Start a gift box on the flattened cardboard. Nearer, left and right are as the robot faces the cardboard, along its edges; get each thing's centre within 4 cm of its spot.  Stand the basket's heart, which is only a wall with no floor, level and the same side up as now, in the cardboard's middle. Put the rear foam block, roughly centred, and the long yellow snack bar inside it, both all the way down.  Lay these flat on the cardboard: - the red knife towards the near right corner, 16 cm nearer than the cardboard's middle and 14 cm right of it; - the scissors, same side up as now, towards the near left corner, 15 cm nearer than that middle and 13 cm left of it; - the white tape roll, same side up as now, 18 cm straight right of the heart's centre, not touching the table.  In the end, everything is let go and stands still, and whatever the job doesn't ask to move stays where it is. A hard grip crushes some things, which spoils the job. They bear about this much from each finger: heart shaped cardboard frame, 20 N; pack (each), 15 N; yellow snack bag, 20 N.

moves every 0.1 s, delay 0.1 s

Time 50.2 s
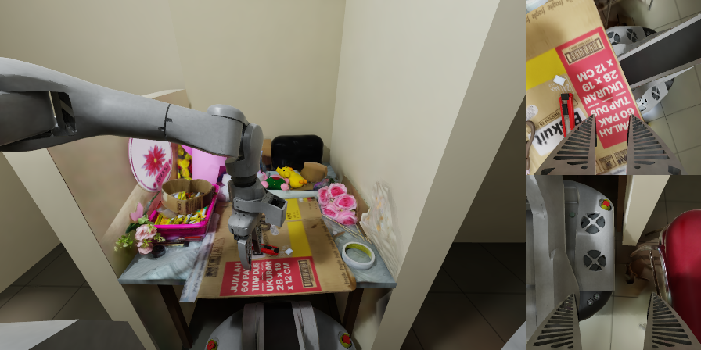C527 R576688265499594534600500502119e558553174 L489622354500600499462499407055e424499320 E500527

B521495502
B521495502
B521495502
B521495502
B521495502
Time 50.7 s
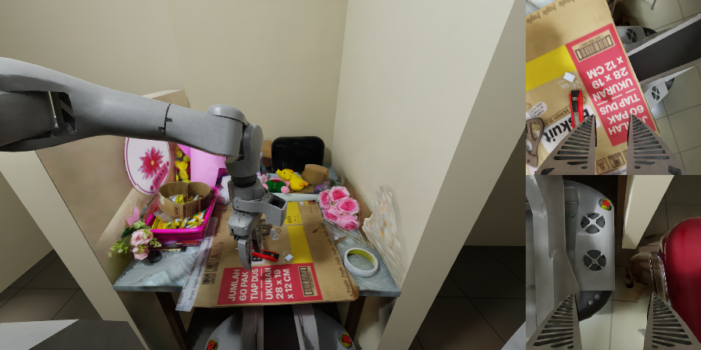C527 R574687264499594534600500502119e556552173 L488621353500600499462499407055e423498319 E500527

B521495502
B521494501
B522494502
B522494502
B522495502
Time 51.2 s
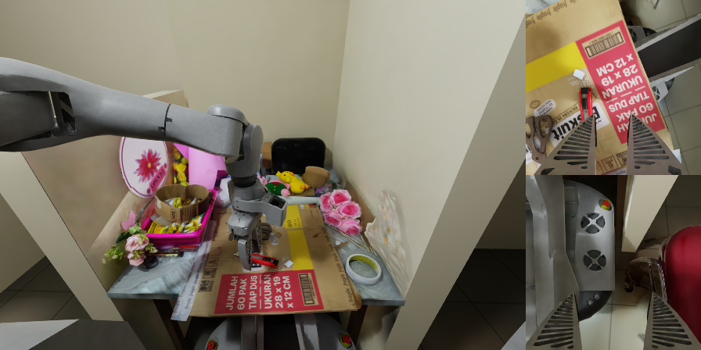C527 R574686265499594533600500502119e557551174 L488620354500600499462499407055e423497320 E500527

B522495502
B521495502
B521495501
B521494501
B521494502
